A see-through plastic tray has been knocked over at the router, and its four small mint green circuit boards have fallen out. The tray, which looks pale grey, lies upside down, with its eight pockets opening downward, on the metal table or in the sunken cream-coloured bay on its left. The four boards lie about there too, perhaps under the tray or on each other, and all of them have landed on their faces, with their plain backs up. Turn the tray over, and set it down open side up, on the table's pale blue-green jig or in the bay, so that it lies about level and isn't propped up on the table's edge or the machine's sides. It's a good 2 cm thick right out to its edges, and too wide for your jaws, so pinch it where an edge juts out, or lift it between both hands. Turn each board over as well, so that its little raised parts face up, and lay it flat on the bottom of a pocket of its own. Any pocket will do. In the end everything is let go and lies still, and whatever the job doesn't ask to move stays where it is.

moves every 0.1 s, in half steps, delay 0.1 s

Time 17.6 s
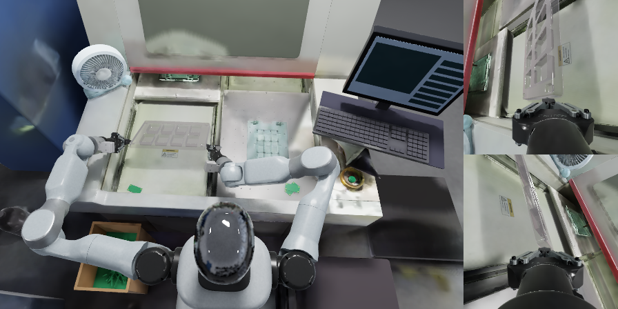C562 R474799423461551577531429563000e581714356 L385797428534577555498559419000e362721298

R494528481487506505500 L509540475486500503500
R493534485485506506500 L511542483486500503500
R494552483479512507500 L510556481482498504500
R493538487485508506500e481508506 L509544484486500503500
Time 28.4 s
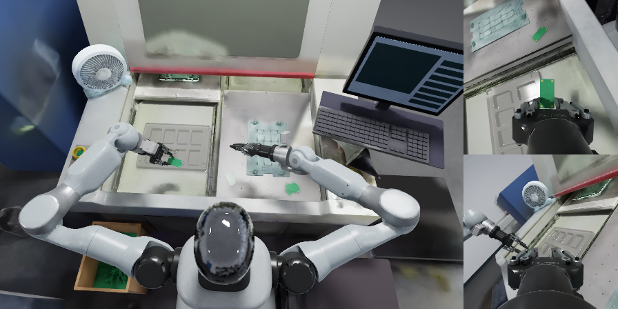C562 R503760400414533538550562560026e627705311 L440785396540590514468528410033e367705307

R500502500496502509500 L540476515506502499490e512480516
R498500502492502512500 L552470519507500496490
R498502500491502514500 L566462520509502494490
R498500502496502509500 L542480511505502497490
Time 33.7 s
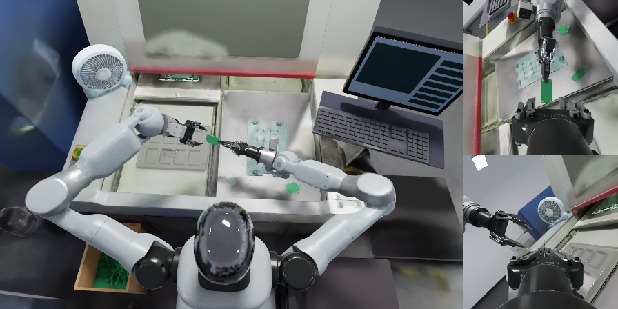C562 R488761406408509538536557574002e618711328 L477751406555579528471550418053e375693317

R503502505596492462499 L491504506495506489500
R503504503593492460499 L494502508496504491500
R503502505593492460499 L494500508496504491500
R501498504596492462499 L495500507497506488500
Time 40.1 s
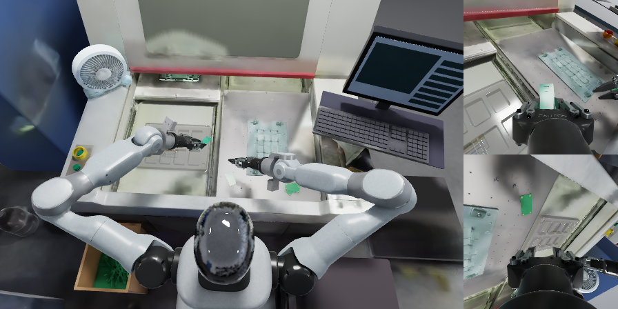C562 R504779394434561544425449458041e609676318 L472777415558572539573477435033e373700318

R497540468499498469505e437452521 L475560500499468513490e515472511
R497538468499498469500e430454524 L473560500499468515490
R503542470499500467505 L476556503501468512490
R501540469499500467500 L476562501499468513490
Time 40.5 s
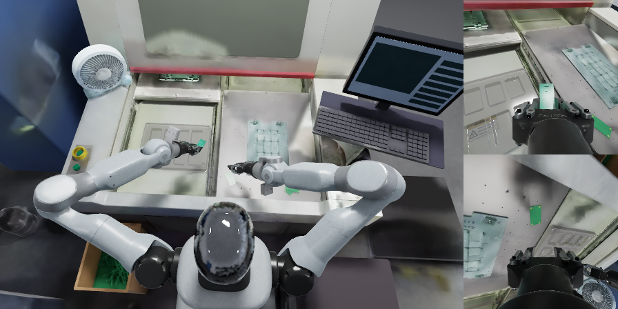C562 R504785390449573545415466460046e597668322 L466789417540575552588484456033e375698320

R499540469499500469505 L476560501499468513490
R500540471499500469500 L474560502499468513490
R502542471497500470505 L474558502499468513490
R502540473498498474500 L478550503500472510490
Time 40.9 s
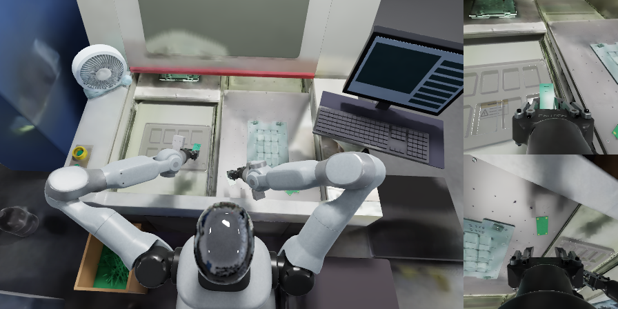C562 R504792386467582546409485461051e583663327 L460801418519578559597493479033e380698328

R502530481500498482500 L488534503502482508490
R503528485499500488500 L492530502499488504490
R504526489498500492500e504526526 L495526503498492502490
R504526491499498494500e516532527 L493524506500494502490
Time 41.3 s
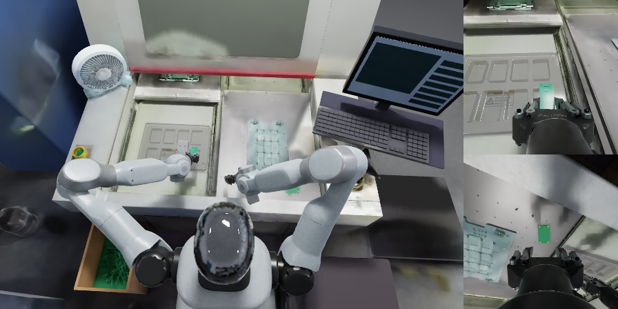C562 R504798383477586547408496462053e574663332 L457809418507579561600498491033e385700336

R502522491497500497500 L495520503
R502518491497500495500 L493516504500496502490
R503514493 L493514504
R505514493e516524515 L495512503500496502490
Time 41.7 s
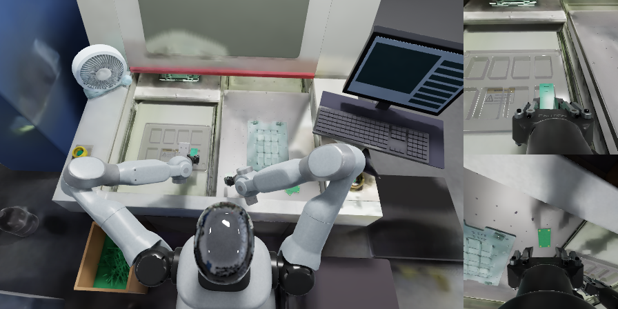C562 R503800383479586546408497462053e575666335 L457812419506579561600498493033e387702338

R505514493499498496500e521528518 L495510503
R502514489 L495510503
R502514491499498496500 L495510503500496502490
R505512493 L497508503
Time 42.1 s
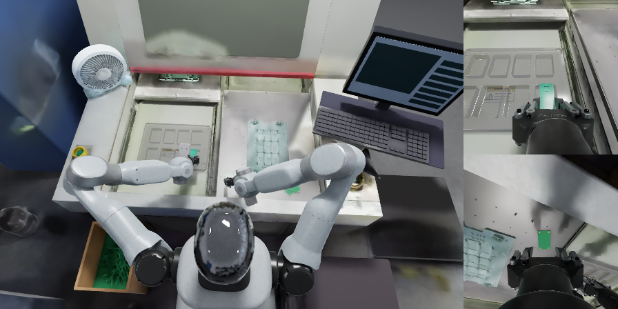C562 R504802383480586546408498462053e577669337 L456814419504579562600499495033e388703339

R505510493e508516508 L497504503
R505506495e512514508 L497500503
R503506493 L497500503
R503506493
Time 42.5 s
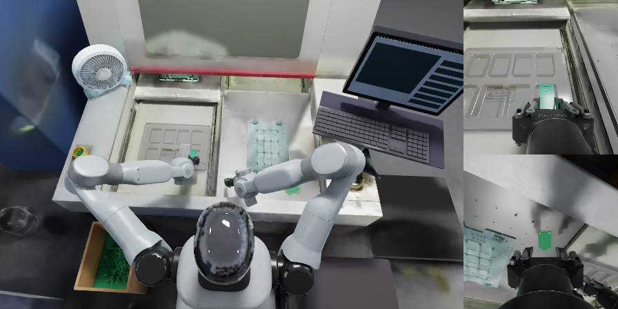C562 R504802383480586546408499462053e578671338 L456815419503579562600500495033e388703340

R505506495
R503506495
R503504497
R502502498
hold
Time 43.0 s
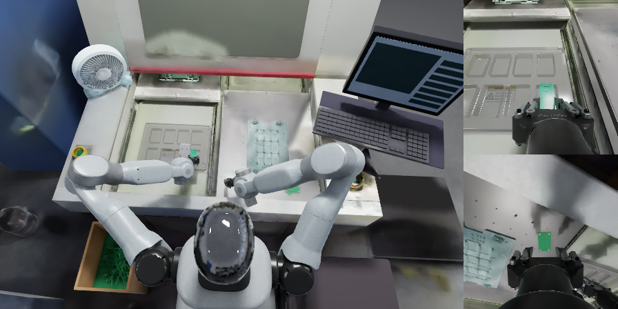C562 R504803382480587546408500461053e577672339 L456815419503579562600500496033e389704340

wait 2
R499522496500498500500 L500520500
R497544495500494500500 L500538500
R499542494 L502542498
R500524500 L500532500
R499510504e515526513 L500520502
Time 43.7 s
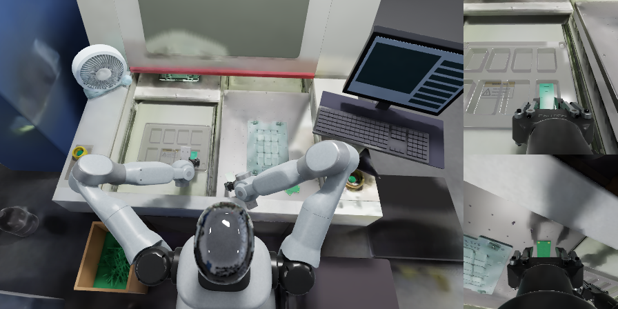C562 R504810381480587545409500459053e576675342 L456822419503579562600500496033e390706342

R499510504e521528512 L500514502
R497504503500502502460 L502508502500502500514
R495500503500502500460 L502506500500502500505
R498500502500502500460
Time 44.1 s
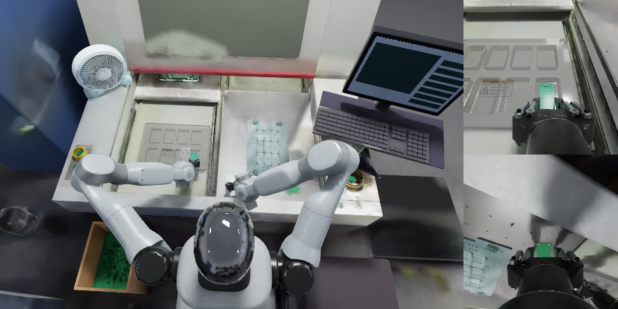C562 R504811381480587545409500459038e578678344 L456824419503579562600500496036e390707343

R498500502500500500469e511510502
R498492502500500500469e518506496 L500488498
R500482502500500502469 L502476498
R498454502 L503442493
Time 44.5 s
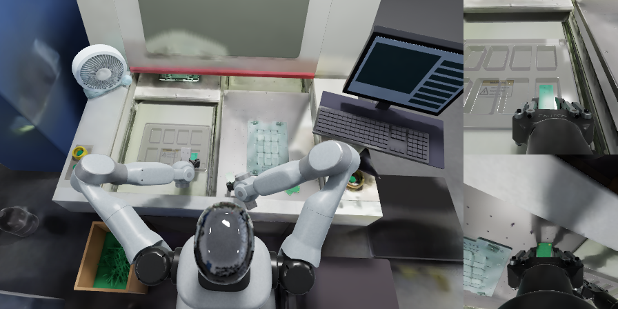C562 R504810381480587545409500459033e580678343 L455822419503579562600500496038e389706342

R496430501 L503418487
R493448504 L506440492
R495478505 L505482493
L501502494
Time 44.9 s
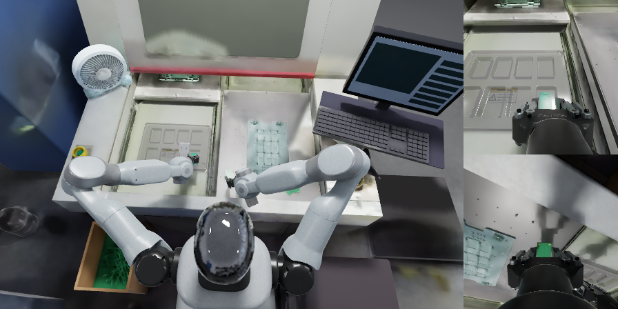C562 R504801381479587545409500459033e583674338 L456811418503578562600500496038e387701338

L499502496
hold
hold
hold
hold
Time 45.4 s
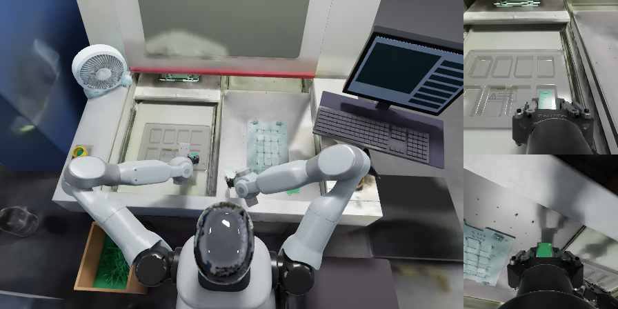C562 R504801381479587545409500459033e584674338 L456812418503579562600500496038e386701337

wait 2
R490482510501498514490 L521474501500502484500
R480466521503496530490 L540450505501506469500
R482460527503496538490 L547436510504508464500
R483462524503496538490 L547438508504508464500
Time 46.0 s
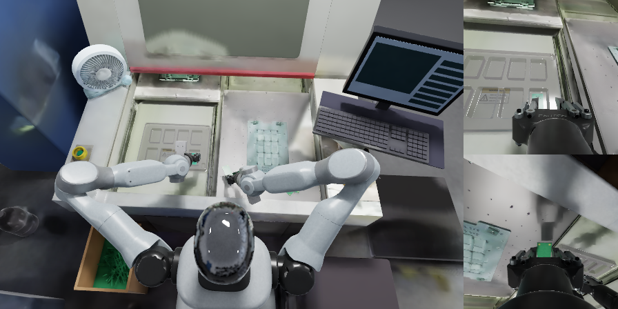C562 R500796384466582546411488456033e592676335 L461806418516577562599486492038e382702332

R483462524502498536490 L546438506502506463500
R482462527502498536490e553528471 L547436508502506463500
R482462529505496538490 L543436509504506464500
R484464530504496536490 L537438510506506466500
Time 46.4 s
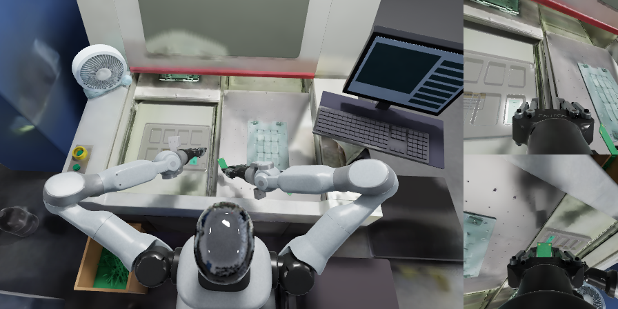C562 R495787389443568546420465452033e605683328 L471794419539569561591460487038e375705324

R486464530502498536490 L528442508508506465500
R485462532503498538490 L520448506508506465500
R482462531503496538490 L512452506510506465500
R482462531504496536490 L508450506511506467500
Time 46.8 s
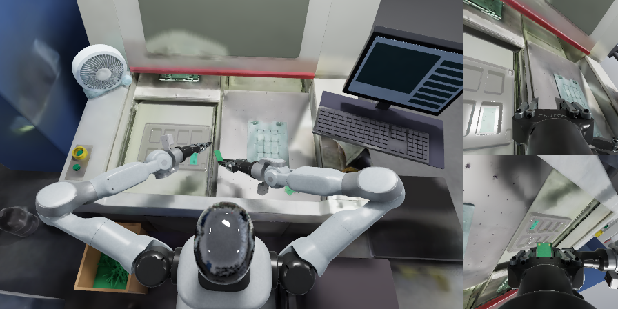C562 R490777394423546544436443448033e614692325 L478780419561550562575437478038e370710316

R483460533504496536490 L503452505511506467500
R482460531505496538490 L506448507513506466500
R483462533505498538490e497538523 L499454504513504466500
R483464533502496536490e490538529 L498452500513506468500
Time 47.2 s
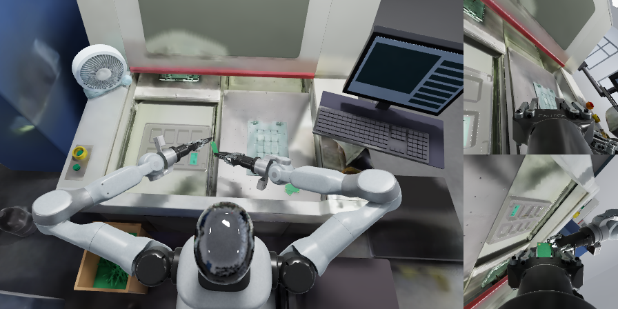C562 R486769398413525543453432444033e616700327 L480771419572531562558425470038e367714312

R480464531504494536490 L484458493516506470500
R483462533504496536490 L473458490520504469500
R480464531502496536490 L461464484520504471508
R480464531505496538490 L461466480520504471508
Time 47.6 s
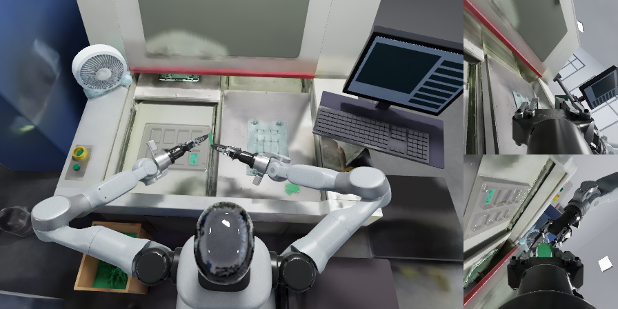C562 R482760404408500539475423441033e613709333 L478761416580506560538418457039e365718308

R480464531505496538490 L457466481520504471510
R482466531502496536490 L456470479518504473506
R482462531504496536490 L454468480520504473508
R480464531504496536490e454552539 L456466477520504471506
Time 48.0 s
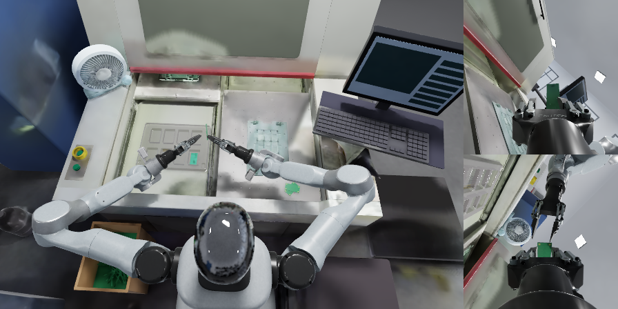C562 R478750409411470535502422438033e608721340 L469752410581476554515420442050e364722307

R488482521503500522490e467528526 L493476504511502483500
R496500509 L526484525
R503502503 L537482526
L526486523
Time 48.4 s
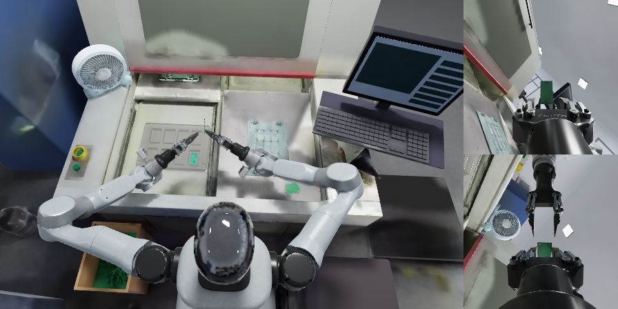C562 R476747412414461534510423437033e603726344 L471748412579468552508421439053e366723311

L521488518
L516490515
L513492513
L511492512
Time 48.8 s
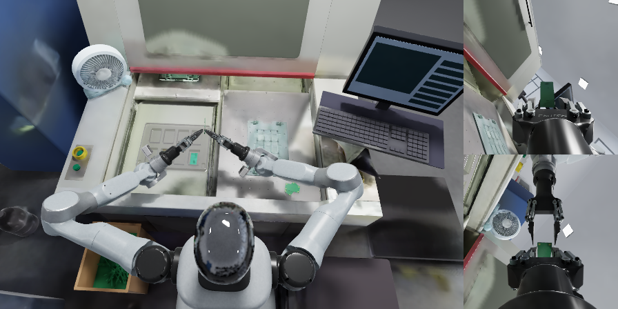C562 R476748412414461534510423437033e603726344 L475746414579468552508421439053e367722315

L509492510
L507494511
L507494511
L502494508
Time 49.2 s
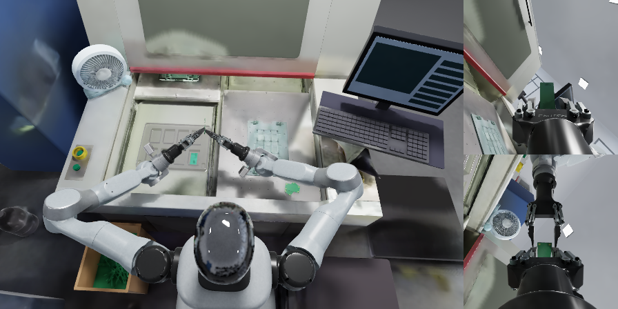C562 R476748412414461534510423437033e603726344 L477746415579468552508421439053e368722316

L501494506500498502494
L502496508500498502494
L505494503502500500460
L505496503502500500460
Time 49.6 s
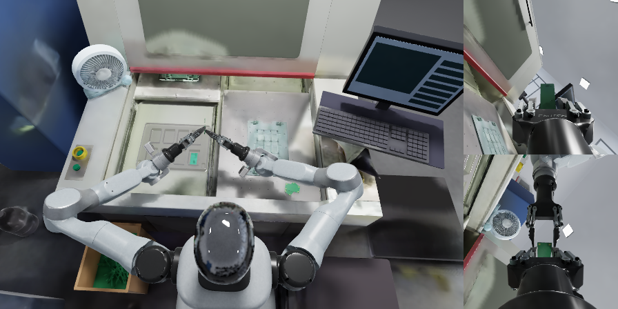C562 R476748412414461534510423437033e603726344 L477745416579469552509421439044e368722316

L501496504502500500461
L498498502500500500467
L498498502500500500467
L500498502500500500467
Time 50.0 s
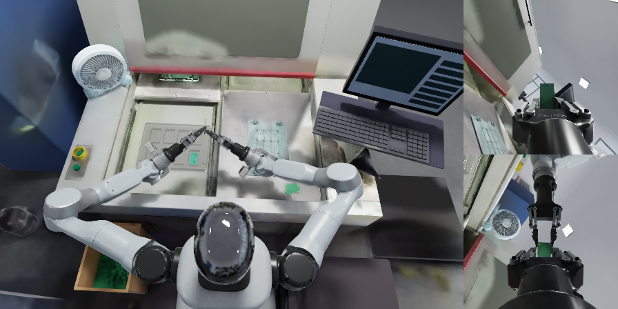C562 R476748412414461534510423437033e603726344 L478745416579468552509422439033e369722317

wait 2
R500500500500498500523
R502502498500498500523
R515506493500500500520
R526512490500500500507
R547520483 L493504495
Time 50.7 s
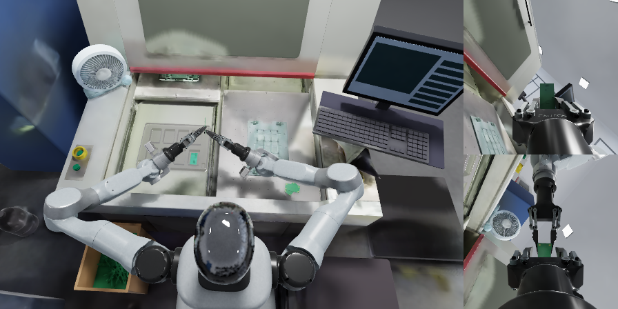C562 R478749411414461534510423437054e604726343 L478745417579468552509422438033e369722317

R558526476 L486508491
R560528476 L483508489
R542504476491504486500e539450462 L486524501496496511490
R527480475482506473500e549408446 L489540515493492522490
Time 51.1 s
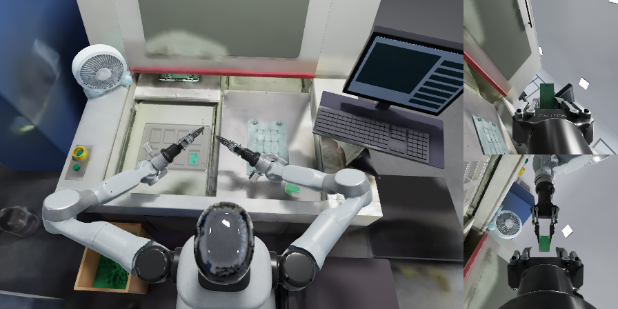C562 R489755407413467537505420440055e612723335 L475747416579471553513422439033e368721315

R522454470483504471500 L490542519489492525490
R519460467483504469500 L492542518489492525490
R521460468483506469500 L490542519492492527490
R520456469483506471500 L491544516490492527490
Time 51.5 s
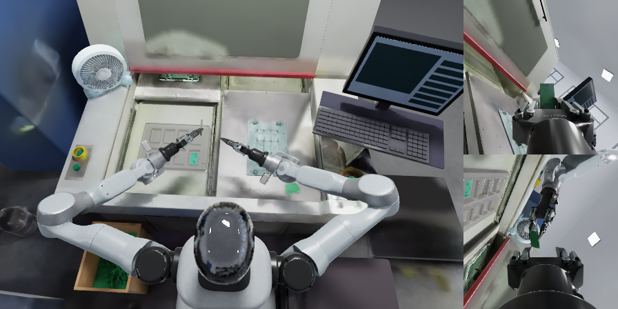C562 R494749403410490543486414450055e620708323 L472755421579488560529422445033e366719312

R522460470483504471500 L490542519490492527490
R524464470483504469500 L491542516492494527490
R533474472485508469500 L492542518492492527490
R536484471487508468500 L492544518490492527490
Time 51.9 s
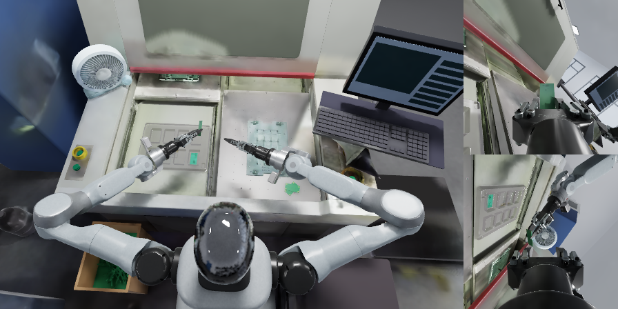C562 R500744398414520547461415466055e627697306 L469765427575510566550427454033e366717311

R545502471487508468500 L495542515490494527490
R551510474487508470500 L494544518490492527490
R555520473485510469500e505478452 L494544518490492527490
R556522475487510468500e499474459 L496542517491494525490
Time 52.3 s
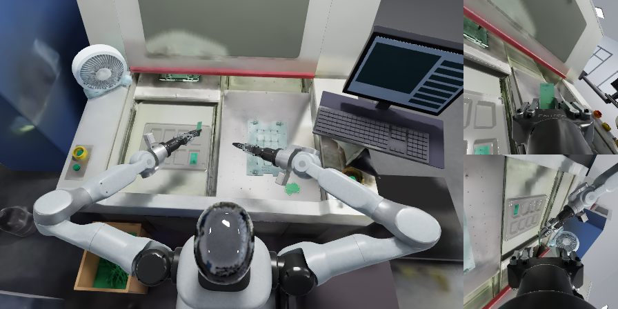C562 R509746393424542549442422477055e629694295 L467773431568527568565434462033e367714313

R556522475488510468500 L494542518492494527490
R558524474487510468500 L488546519490492529490
R556526475487510468500 L488542521492492527490
R556532477487510468500 L490542521491492525490
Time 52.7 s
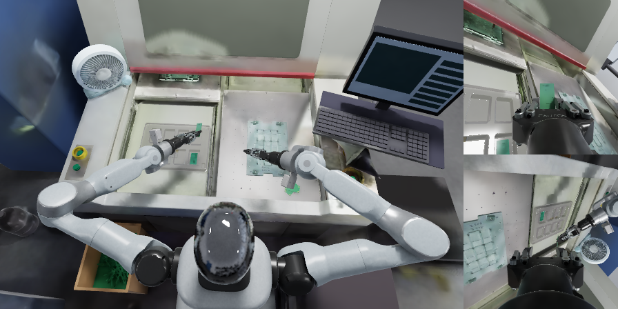C562 R522753388440564549424436490055e629689289 L465782435557544570578445470033e370710318

R533520484492504481500 L494528512493496516490
R534524488495504487506 L494522512495496513490
R548538485492506481506 L489530515494494518490
R547540483492506481500 L493528514494494518490
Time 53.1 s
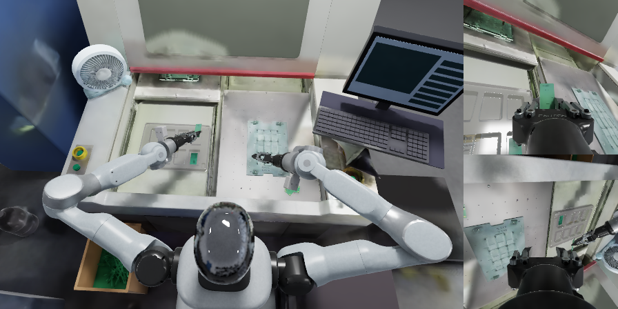C562 R532760385456577546413450499059e628686287 L464789438546555569587456477033e375707325

R545540483492506483507 L492526512493494516490
R550546484492506483507 L491528512494494518490
R552550484492506483505 L491530514494496518490
R532532488493504489500e496490499 L494518510494498512490e512502518
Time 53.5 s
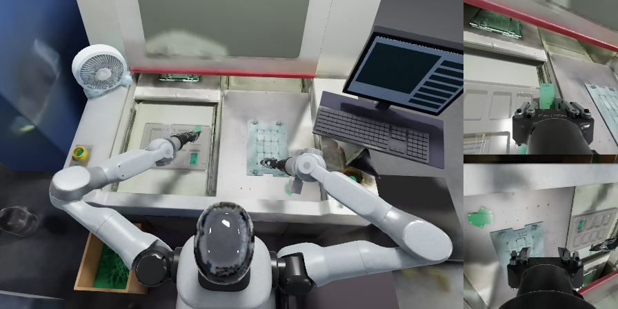C562 R541768383466583544408460505065e627685286 L462793441537562569592465482033e379705330

R530530489493504489507e494486499 L492520510494496512490
R542538488494506485507 L492526512495494515490
R554550486492508483505 L495530513494494518490
R532534487493504489500 L495520507496496511490
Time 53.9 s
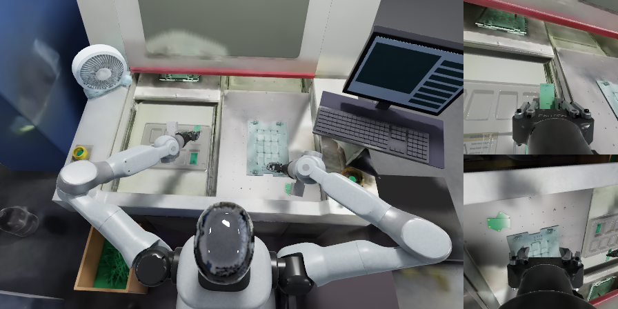C562 R550775380476588541405470511071e627684287 L461797443529568568596474486033e383704335

R534534488493504489507 L494520508496498511490
R544542488494506485507 L490528510493496516490
R551552482492508483505 L491532512492494518490
R531534485493504489500 L492522508496496511490
